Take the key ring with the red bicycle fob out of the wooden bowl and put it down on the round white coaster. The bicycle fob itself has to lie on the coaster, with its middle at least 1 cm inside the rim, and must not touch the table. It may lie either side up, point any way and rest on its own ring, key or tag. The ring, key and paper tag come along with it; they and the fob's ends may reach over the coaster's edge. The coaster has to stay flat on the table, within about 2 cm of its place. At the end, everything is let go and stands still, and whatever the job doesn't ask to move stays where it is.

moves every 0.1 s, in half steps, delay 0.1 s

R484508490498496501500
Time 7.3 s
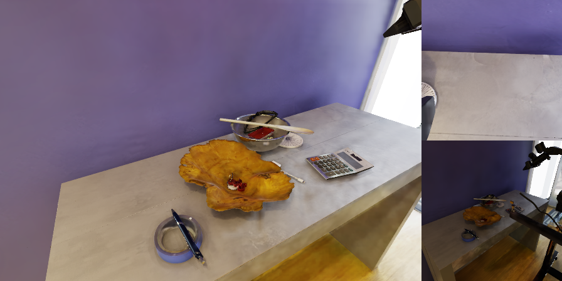C530 R625518410461562568587502549086

R468516480496492501500
R449530467493486501500
R440532462493486501500
R422542453489484499491
R411546446484482500491
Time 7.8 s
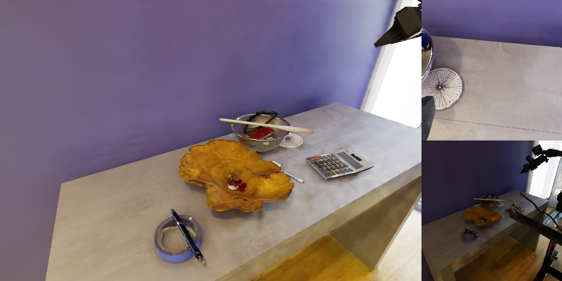C530 R614524403454565561582504557082

R402552438482484500495
R398556437482486497500
R395556434482488494493
R397556435481490493500
R395556436481494493492
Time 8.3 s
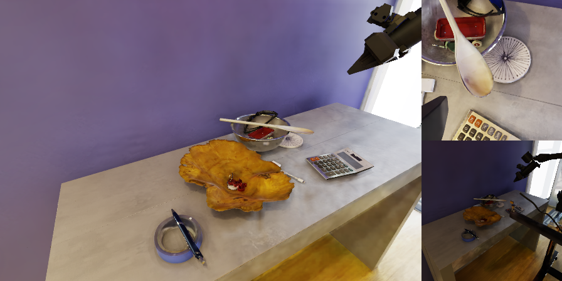C530 R586539385450575543574512566064

R396558438482496491500
R396558441487498490493
R396560441488500492500
R397562442490502491493
R396564443492502491500
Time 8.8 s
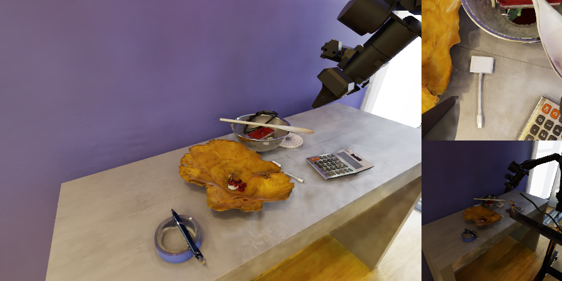C530 R560555370456584532574513566056

R397568448495502491495
R398570449495500494500
R407568457496498495500
R417566465499496498500
R431560477500494500500
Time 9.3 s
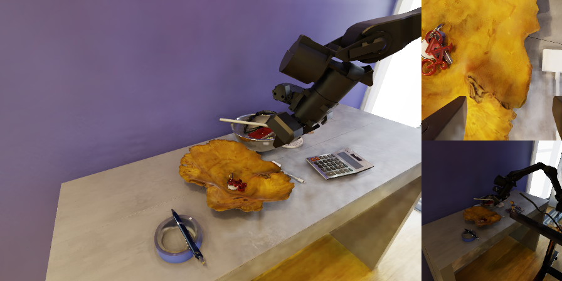C530 R537573358461587529574511566049

R442554483
R457540489
R467532491500498500500
R483516496
R494504499
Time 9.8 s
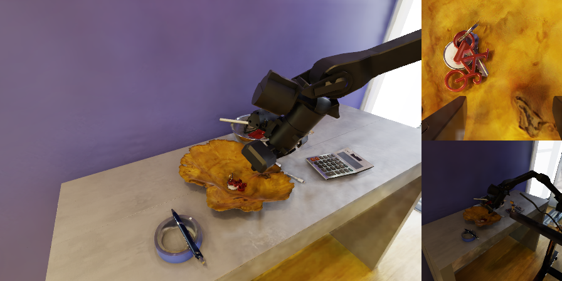C530 R527583355460587528572511568049

hold
hold
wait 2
R482508500505494503500
R464514501511486507500
R451528504517480512500
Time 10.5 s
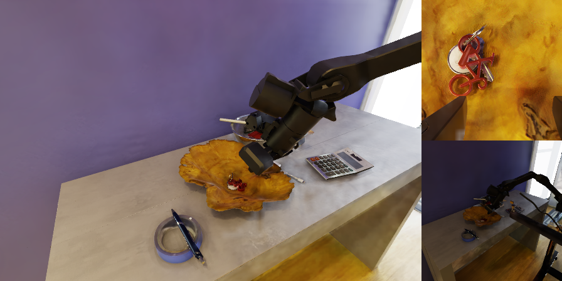C530 R524585356457585529569510571049

R445536506521476513500
R457542507514484507500
R470544507504494502500
R484536506
R491528505
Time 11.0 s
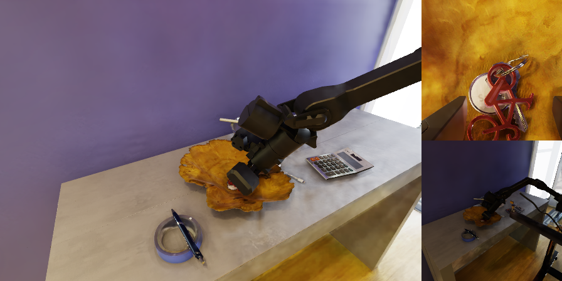C530 R514595357449580531560507580049

R494518502
R497514503
R500506503
hold
R500502500500500500460
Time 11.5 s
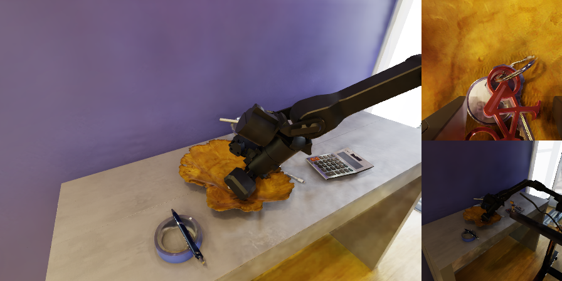C530 R514597358448580531560507580049

R500502500500500500460
R500502500500502500466
R501502502502500499476
R501502502500500500476
R501502502500500500476
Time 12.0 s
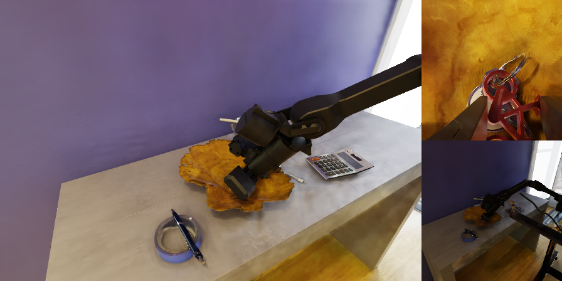C530 R513597358448580531560508580026

hold
hold
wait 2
R504488499
R509474498
R516456497
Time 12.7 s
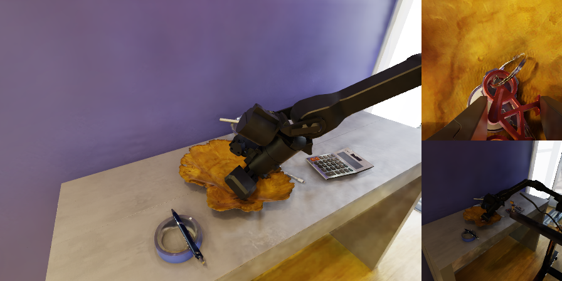C530 R515596357449580531560507580026

R519438497
R526420494500496497490
R532408497501492494490
R553402513500484487490
R568398529500478484490
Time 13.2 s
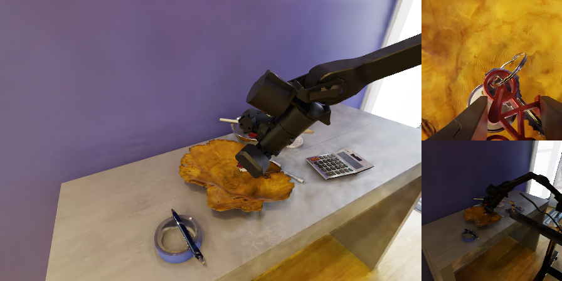C530 R521579357451582529557505582026

R587426558498474478490
R594454575496474477490
R598484590494472477490
R598492593491472479490
R598496593486472483490
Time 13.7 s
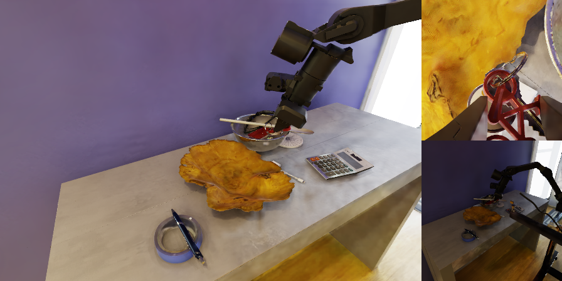C530 R545565377463592513536501593026

R595496593484474487490
R594496594484478493490
R594496594485480497490
R591504594484486503490
R589508598485490507490
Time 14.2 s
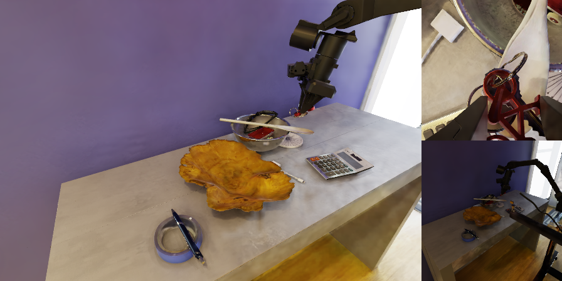C530 R566565398468595494521513597025

R577516592488496507490
R567520587492502506490
R549526574497506505490
R539528566498510504490
R525526549500508503490
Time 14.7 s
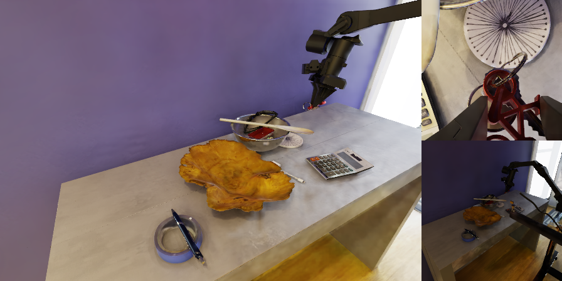C530 R585572420463592486522524595025

R515522537501506502490
R505512519
R499502506
R498496501
R498496501
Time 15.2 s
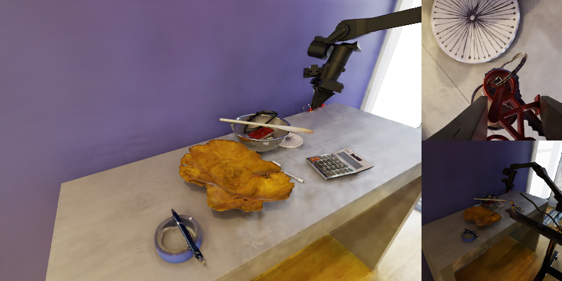C530 R587575425462592486524524594025

R497498503
R497496503
hold
hold
hold
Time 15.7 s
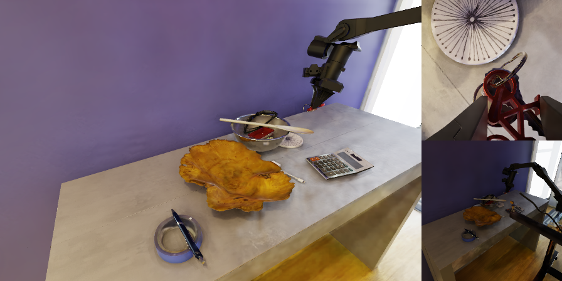C530 R587575425462592487524524594025

hold
hold
hold
hold
hold
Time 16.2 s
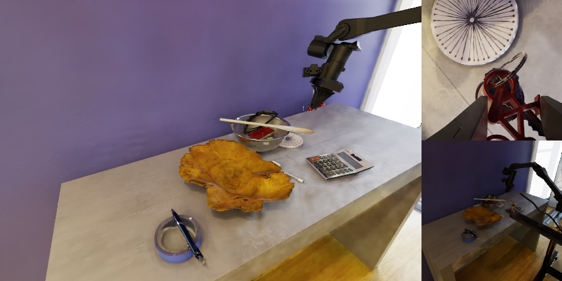C530 R587575425462592487524523594025

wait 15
R488512495
R477526491
R462540485
R454548486
R449554483500500503490
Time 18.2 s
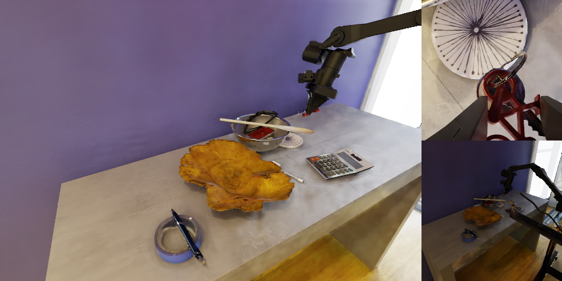C530 R582580423462592487524523594025

R449556483
R458552483
R466544487
R478532492
R486526496
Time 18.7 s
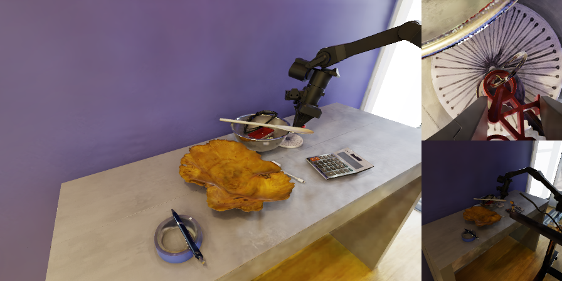C530 R571593419461591487523523594025

R491518495
R493514495
R496508498
hold
hold
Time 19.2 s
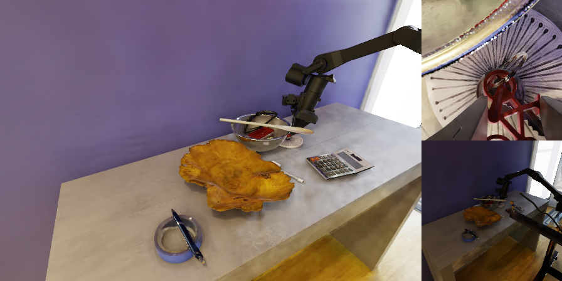C530 R569596418461591487524523594025

hold
R501500502500500500518
R501500502500500500518
R502502499500500500517
hold
hold
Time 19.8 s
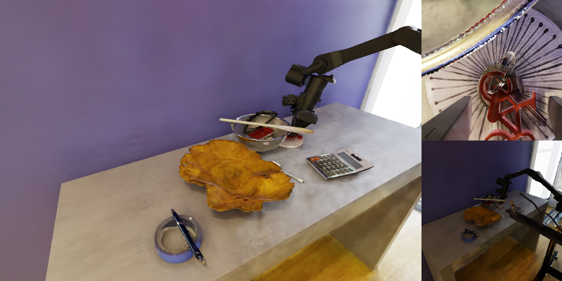C530 R569596418461591487524523594041

hold
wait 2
R505490503
R511480507
R520468509
R527460511
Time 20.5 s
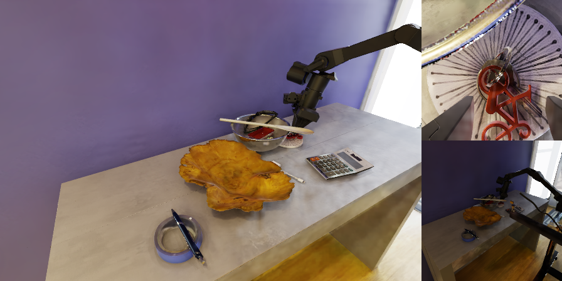C530 R571593419461591487524523594041

R538450515
R547444516
R551442517500500500540
R550444516500500500540
R541454512500500500531
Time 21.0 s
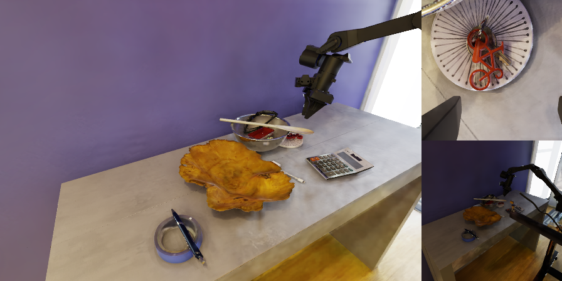C530 R581581423461591487524523594067

R535462510500500500509
R519482505
R506494501
hold
hold
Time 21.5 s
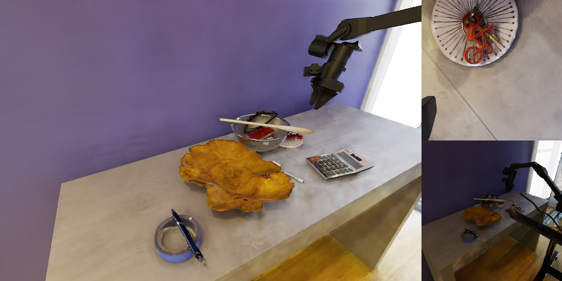C530 R587574425461591487524523594085

hold
hold
hold
hold
hold
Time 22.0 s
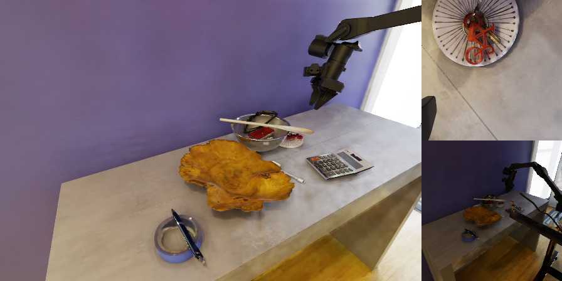C530 R587574425461591487524524594085

hold
hold
hold
hold
hold
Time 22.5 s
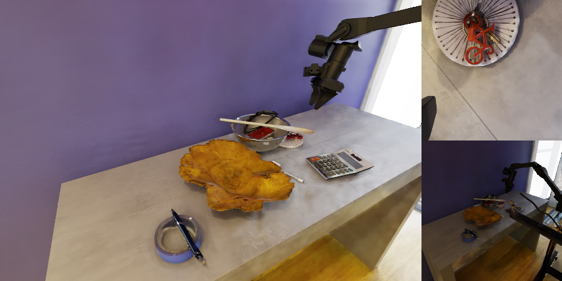C530 R587574425461591487524524594085

done
